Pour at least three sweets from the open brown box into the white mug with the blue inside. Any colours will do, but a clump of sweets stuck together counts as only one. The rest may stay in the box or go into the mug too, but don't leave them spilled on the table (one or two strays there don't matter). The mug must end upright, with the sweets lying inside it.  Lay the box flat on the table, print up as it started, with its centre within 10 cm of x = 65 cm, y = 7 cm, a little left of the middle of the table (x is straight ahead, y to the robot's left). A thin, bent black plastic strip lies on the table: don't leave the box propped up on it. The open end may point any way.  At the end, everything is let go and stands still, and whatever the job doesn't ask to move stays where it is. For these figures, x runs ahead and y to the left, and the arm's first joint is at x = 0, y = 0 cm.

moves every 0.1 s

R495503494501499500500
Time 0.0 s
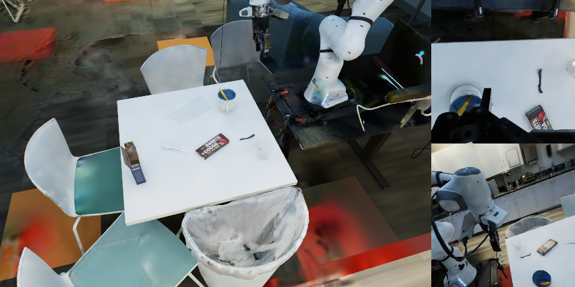C551 R552681527515596477524474406088e656579538

R491507489501498501500
R483513479502496501500
R477517471502494502500
R473521466503493502500
R470522464503493502500
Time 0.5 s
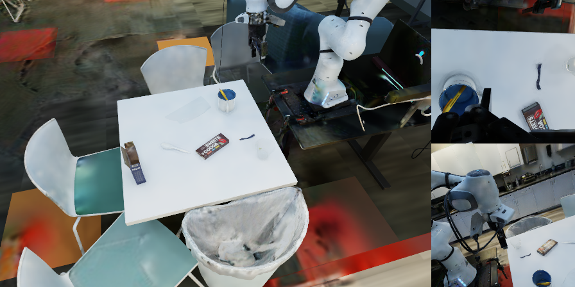C551 R546686520513597481530478407088e650577537

R469522465503493501500
R467521465503493501500
R466520465503493501500
R465520465503493502500
R465521465503493502500
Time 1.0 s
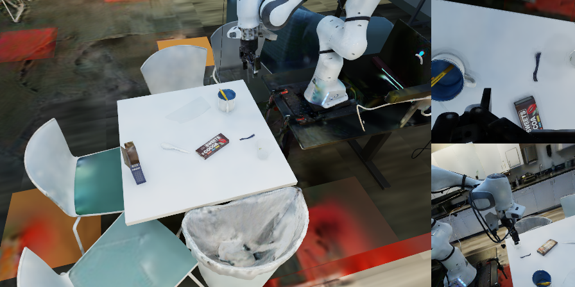C551 R537694507512598486540483410088e635575532

R465521465503493502500
R465521465503493502500
R465521464503493502500
R465521464503492502500
R465522463502492502500
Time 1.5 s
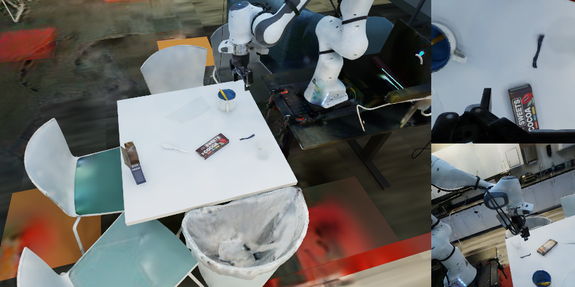C551 R526702494509599492548488413088e621575524

R465523464502493502500
R465524464502493502500
R465525465502493502500
R466527465502493502500
R466528465502493503500
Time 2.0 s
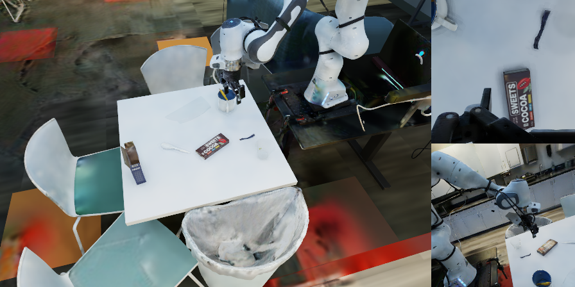C551 R516710482506600496556493417088e607579515

R467530466502493503500
R468531467502493503500
R468532468502492502500
R475523477501494502500
R477522480501494502500
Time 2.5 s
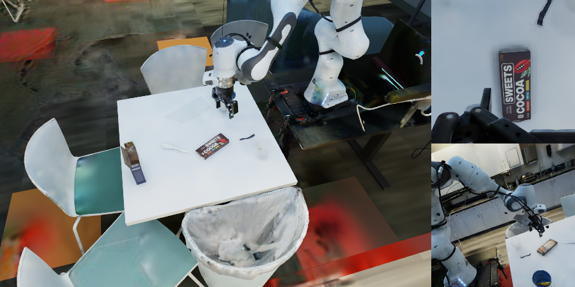C551 R508721471503600498562496421088e596586507

R479520482501495502500
R480519483501495502500
R484514486501496501500
R485513488501496501500
R486511489501496501500
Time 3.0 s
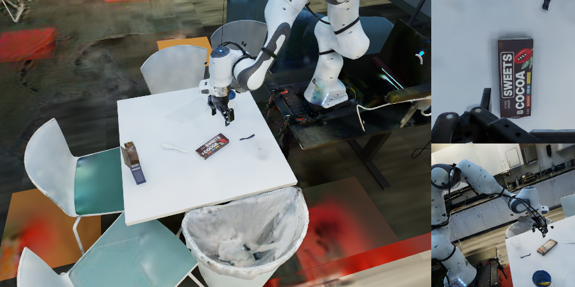C551 R503727466502600499564497423088e590590503

R487510490501496502500
R488509491501496502500
R490509492501496501500
R490508492501496501500
R490508493501497501500
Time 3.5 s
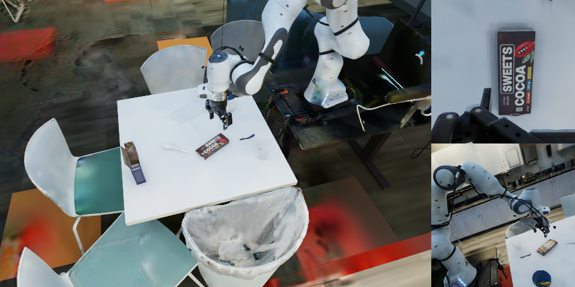C551 R501730464502600499566498425088e587593501

R490507493501497501500
R492505494501497501500
R493503496501497501500
R494502497501497501500
R495501498
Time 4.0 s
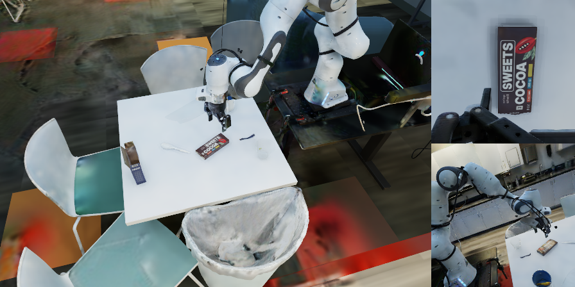C551 R500732463501600499566499425088e586594499

R496500498
R496500498
R497500498
R498501499
hold
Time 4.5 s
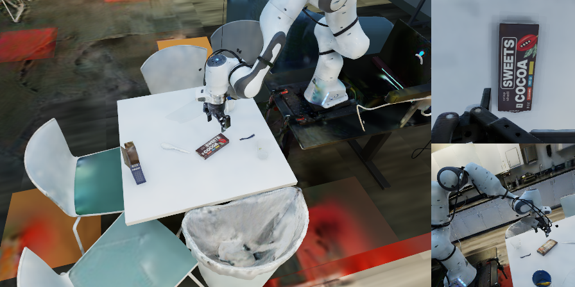C551 R499732462501600500568500427088e585595499

hold
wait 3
R499506501
R497513500
R496526500500501500500
R494536500
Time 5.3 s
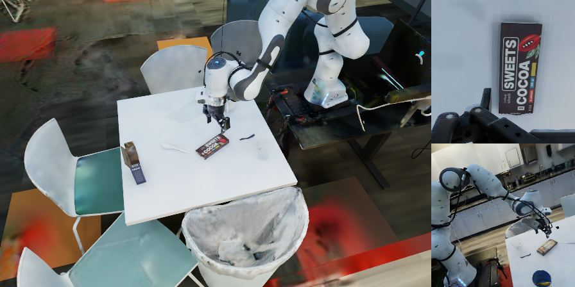C551 R498735462500600500568500427088e584597498

R493544499500502500500
R493548498
R493549497
R494548496498503499500
R495543496498503499500
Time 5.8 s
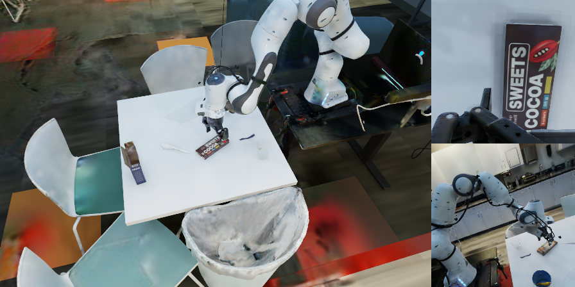C551 R497753463500600502568502427088e576607493

R496538497498503499500
R496531497497503499500
R497526497497503499500
R497519497497503499500
R497513497497503499500
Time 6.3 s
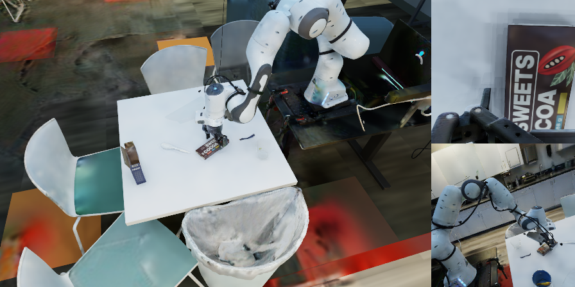C551 R496764463500600502568502426088e572614491

R498507497497502499500
R499503497497502499500
R499501498498502499500
R500500498498502499500
R500500498498502499500
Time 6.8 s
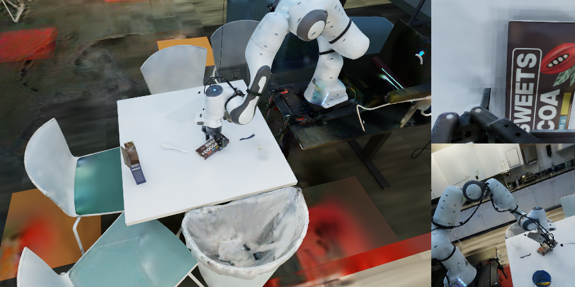C551 R496765462500600502567501426088e571616491

hold
R501500500498501499460
R501500500499501500460
R501500500500500500460
R501500500500500500460
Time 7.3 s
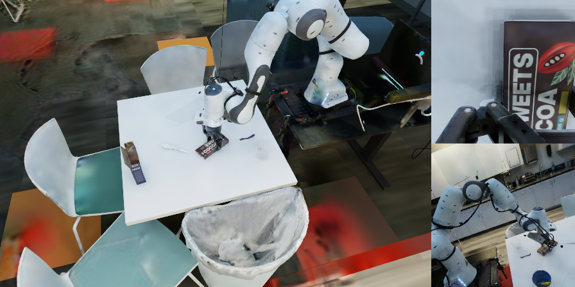C551 R496765462501600500566500425065e570616492

R501500500500500500460
R501500500500500500460
R501500500500500500460
R501500500500500500460
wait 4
R501490500
R501480500
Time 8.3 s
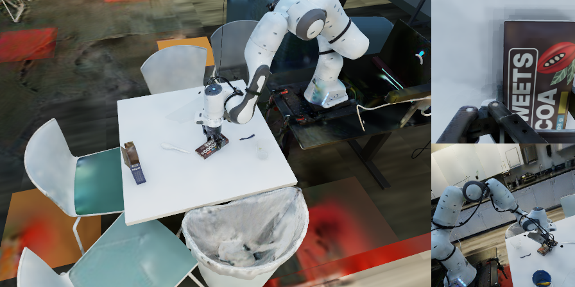C551 R496765462500600500566500425064e571615492

R501462500
R502445501
R509432508501503499490
R515426516502505499490
R525429530502511498490
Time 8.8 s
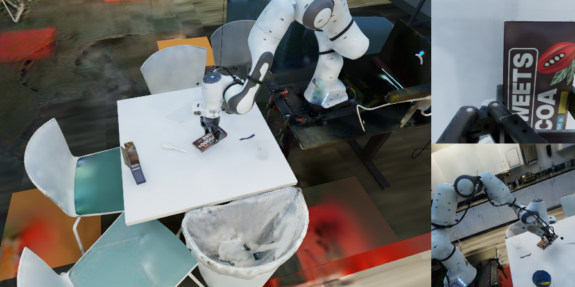C551 R493748461499600498565499424064e576606495

R532435539502516498490
R538450545502520498490
R541462547502522498490
R539473540502520498490
R539481539502520498490
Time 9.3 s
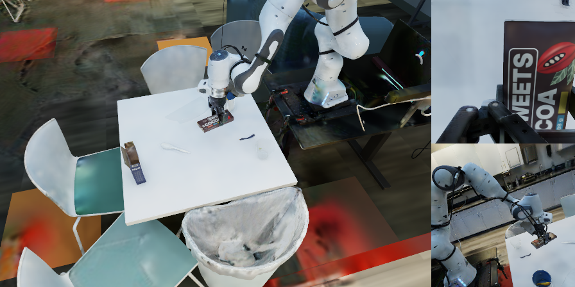C551 R501734476500600499548499412064e587593503

R537484538501521499490
R532487533501519500490
R531488535500520501490
R531488536500521501490
R528489531500519501490
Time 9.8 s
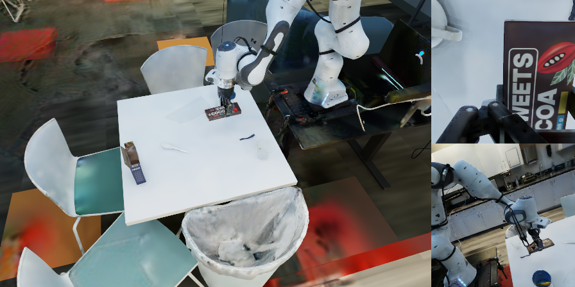C551 R510733490501600500527500404064e593587508

R528489532500519501490
R527489530500519501490
R526489529500519501490
R521490520500514501490
R519490517500512502490
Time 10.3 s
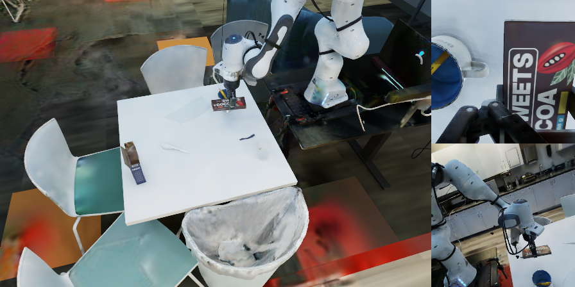C551 R517732500502600500509500400064e597584512

R516490514500511502490
R515491514500511502490
R514491513500509501490
R512491511500508501490
R511491510500507501490
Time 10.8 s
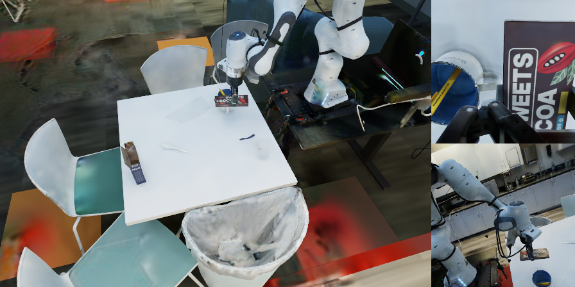C551 R520731505502600500500500400064e600582514

R510491509500507501490
R510492509500507501490
R510492509500507502490
R508492507500506502490
R507492505501504501490
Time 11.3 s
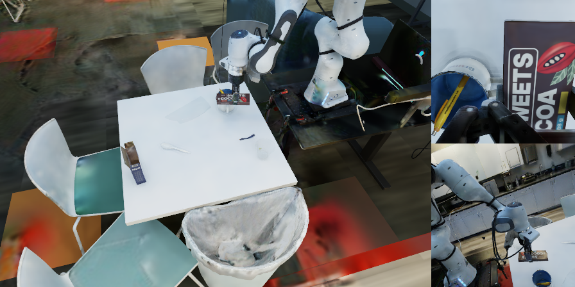C551 R522731508501600499495500400064e601581515

R505492503501503501490
R504492502501503501490
R504493502
R504493502
R504494501
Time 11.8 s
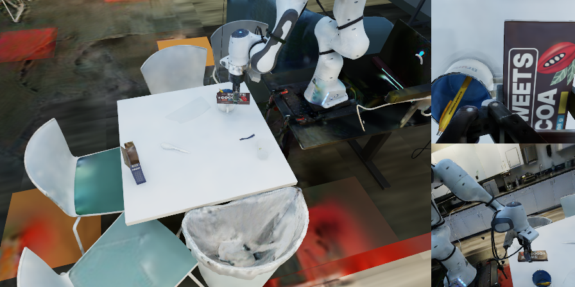C551 R523730509501600500493500400064e602581516

R503495500
R503497499
R501499499
hold
hold
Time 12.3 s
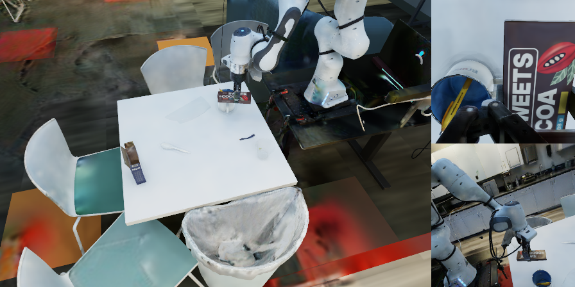C551 R524729508500600500492500400064e604580517

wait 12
R498500500
hold
hold
hold
hold
hold
hold
R504501506
R509501512499500498490
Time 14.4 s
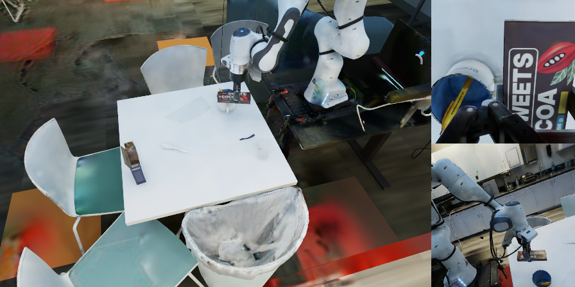C551 R523729509500600500492500400064e604580517

R516503523499500497490
R523504532499499496490
R529504539499499494490
R533503541498499493490
R534501540497499491490
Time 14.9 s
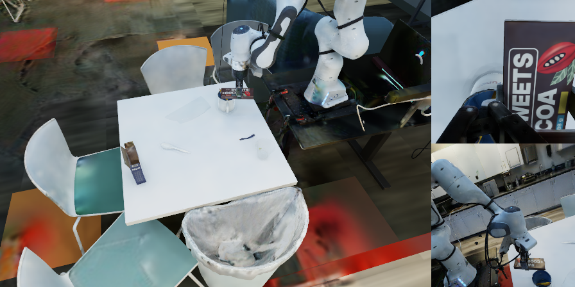C551 R529732521507600501491502400064e603580519

R535499539497499490490
R530496530496499485490
R524494522496499482490
R512491511496498481490
R502491506497498481490
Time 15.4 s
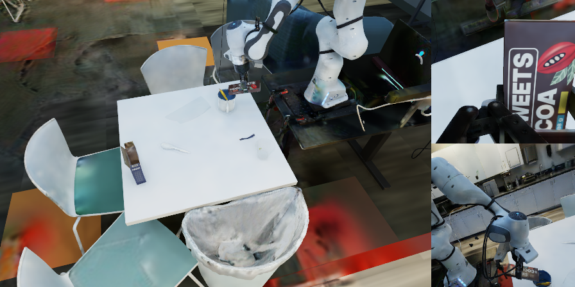C551 R539731531526596498491501400064e601581522

R496492503497499482490
R494494502497499481490
R492495501497500481490
R491495500497500481490
R490494499496500481490
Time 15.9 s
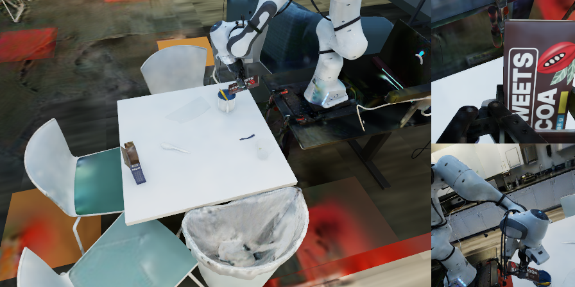C551 R538727532547588498492502400064e592586518

R489494498496500481490
R488494498496500482490
R487494498496500482490
R487496497496500483490
R488497497496501485490
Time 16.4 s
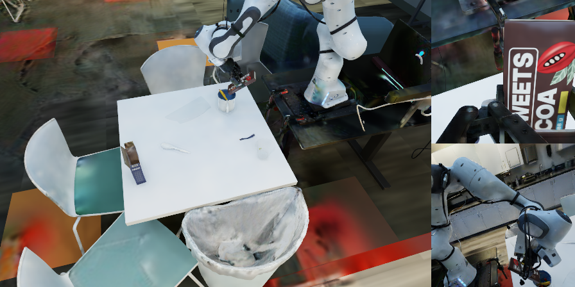C551 R535723533565576497493503400064e581594516

R490500497496501489490
R493501497496501493490
R496502496496501496490
R498500495496501498490
R501501495496501503490
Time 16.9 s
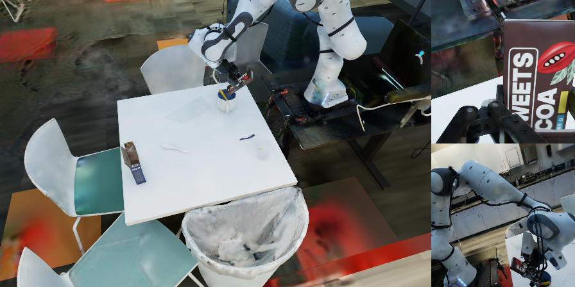C551 R533724533570571497493503400064e576598515

R504501494497501508490
R507504495498501515490
R512505494499501522490
R517504492499501526490
R520501489500500528490
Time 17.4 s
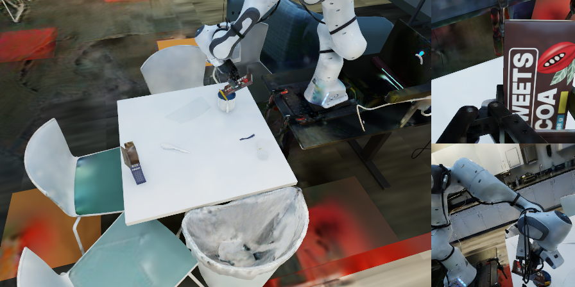C551 R531728533555583497493501400064e583592517

R519498487501500529490
R517496486502501530490
R509494482502501530490
R502492478502501529490
R491492473501501525490
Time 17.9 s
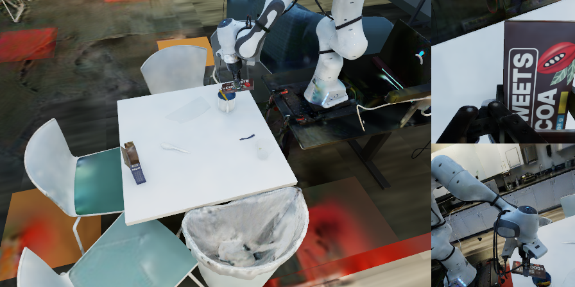C551 R529728529523597499493501400064e599582520

R482493470501501521490
R475495469500501516490
R470498469500501513490
R469500472500502509490
R470502475500502507490
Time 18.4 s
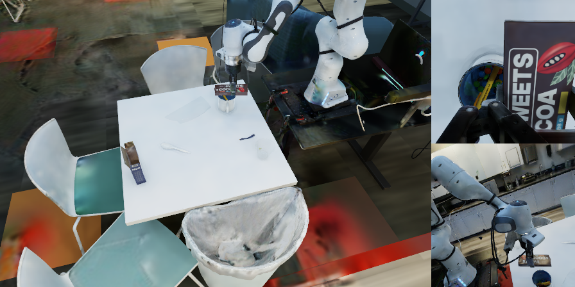C551 R519726519506600499494500400064e602581519

R471504480501502505490
R479505486501502503490
R482506488500502502490
R485505489500502502490
R486504489500502502490
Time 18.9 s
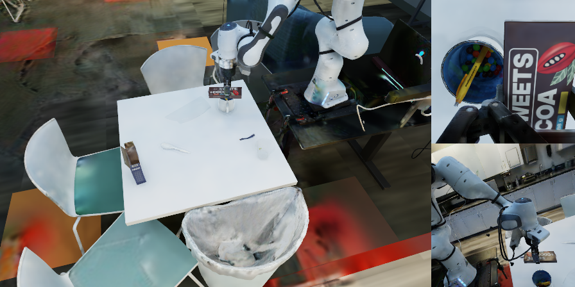C551 R512727515503600500494500400064e598583516

R487503490
R489503490
R490503490500502502490
R491503490
R491503490
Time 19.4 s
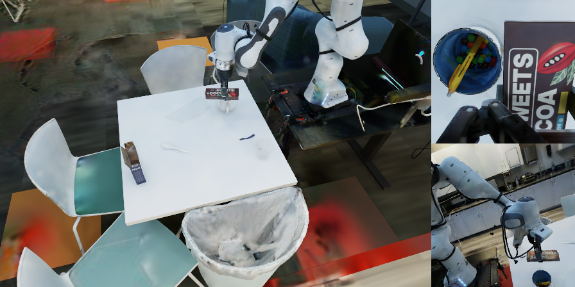C551 R508727513502600501494501400064e596584515

R493503491
R496503493
R498502494
R499502495
R500501495
R500501495
